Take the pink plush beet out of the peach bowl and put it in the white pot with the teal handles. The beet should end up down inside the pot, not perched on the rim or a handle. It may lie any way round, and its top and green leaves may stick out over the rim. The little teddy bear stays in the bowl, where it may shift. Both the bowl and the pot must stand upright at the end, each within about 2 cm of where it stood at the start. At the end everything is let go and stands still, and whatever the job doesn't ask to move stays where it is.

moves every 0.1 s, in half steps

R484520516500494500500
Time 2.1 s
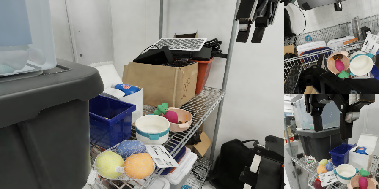C521 R564510353493600501421495439088e622400256

R468538534500488498500
R468536534500488498500
R456546546500486498490
R447552553500484498490
R439558561500480500493
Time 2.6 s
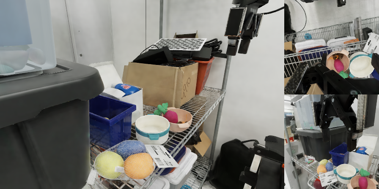C521 R560518358495600501426497433078e616400263

R447546551498484500500
R447550555498484500494
R443552559498482500494
R437558563500480500495
R447546551500484500500
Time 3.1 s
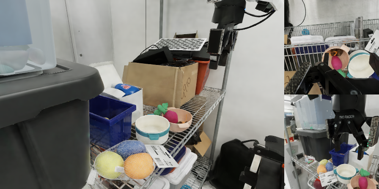C521 R552528366497600501432498426072e606404275

R445552553500484500493
R445556555500482500494
R439560561500480500500
R449550551500484502500
R447554551498484502494
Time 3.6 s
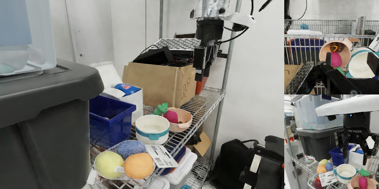C521 R545538373498600500440499420064e597410285

R447560553500482502494
R443566559500480500500
R453554552500486500500
R451558553500486502500
R451562555500484502500
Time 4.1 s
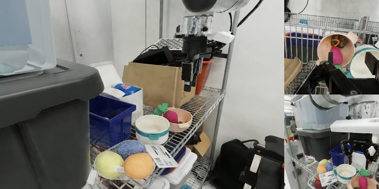C521 R538548380500600501448500415059e589418294

R449566557500482502500
R455556550498484502500
R459554548498486502500
R466548544498488502500
R470542540500488502500
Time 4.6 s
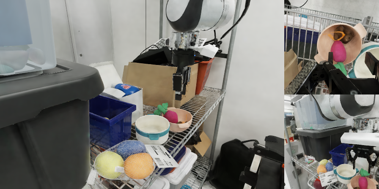C521 R532558386501600500455501411059e583427301

R472536534500490504500
R476530530500490504500
R478524528500492504500
R480520526500494502500
R482518524500494502500
